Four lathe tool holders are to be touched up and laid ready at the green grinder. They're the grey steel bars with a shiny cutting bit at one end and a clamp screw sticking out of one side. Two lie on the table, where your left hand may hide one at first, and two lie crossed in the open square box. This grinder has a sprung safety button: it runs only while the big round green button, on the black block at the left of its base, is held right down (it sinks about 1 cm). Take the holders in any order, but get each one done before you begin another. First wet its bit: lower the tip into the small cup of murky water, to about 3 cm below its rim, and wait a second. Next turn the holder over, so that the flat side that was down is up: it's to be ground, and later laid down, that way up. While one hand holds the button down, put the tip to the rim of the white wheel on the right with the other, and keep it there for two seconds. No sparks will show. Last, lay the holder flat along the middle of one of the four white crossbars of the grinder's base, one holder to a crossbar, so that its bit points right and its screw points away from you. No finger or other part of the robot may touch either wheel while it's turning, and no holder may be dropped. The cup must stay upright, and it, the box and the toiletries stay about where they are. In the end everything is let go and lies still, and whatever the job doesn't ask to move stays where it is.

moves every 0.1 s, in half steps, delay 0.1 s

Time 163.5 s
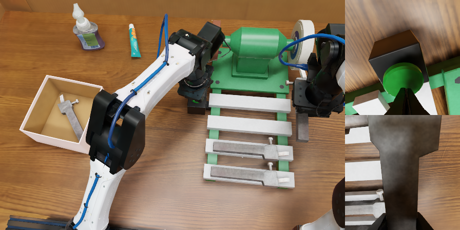C566 R570674326499600503599502483024 L509692353510599510540486590000

R508508501496504497490 L494512499
R506504501 L496504499
R504500499 L498504498
L498504498
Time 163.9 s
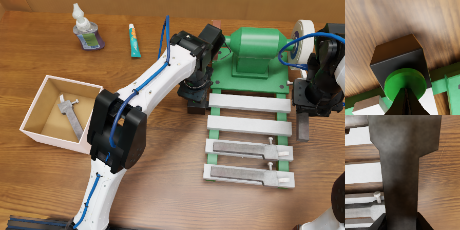C566 R571675327501600502598500482024 L509693353508599510540487591000

L498502498
L498502500
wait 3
L493526491493500505500
L486550484487500510500
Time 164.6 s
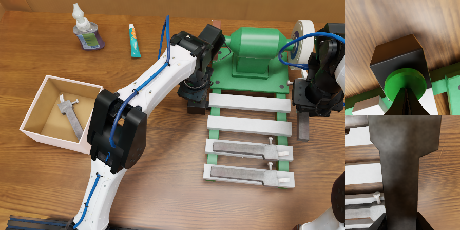C566 R571675327501600502598499481024 L509694353508599510540487591000

L483566480483500512500
L483572476483500512500
R501500506 L478582472481500512500
R502500514 L473594465476500517500
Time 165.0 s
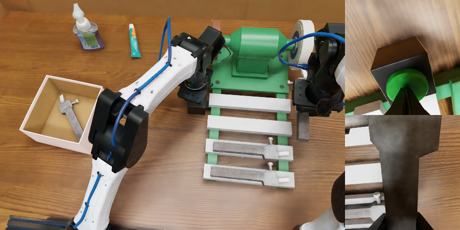C566 R571675327501600502598499481024 L508696353507599509540489591000

R503502520502500500490 L475592465478500515500
R503504520 L476590467478500515500
R502502518 L476592467476500517500
R503502520502500500490 L476590467476500517500
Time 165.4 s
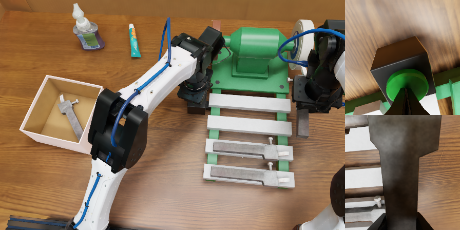C566 R572675330501600502598499481024 L508696353507599510540488591000

R502502518 L478592469478500515500
R502502514 L476594467478500515500
R502502512 L476592467478500515500
R502504512 L476590467476500517500
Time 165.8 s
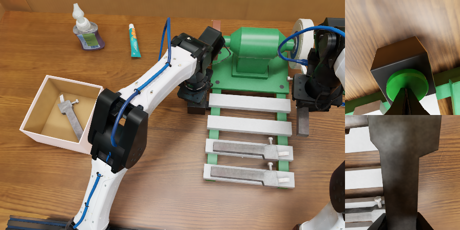C566 R572674330501600501598499481024 L508696353507599510540488591000

R502504514 L475592465476500517500
R502504512 L476592469478500515500
R501502510 L476592467476500515500
R501502508 L476590467478500515500
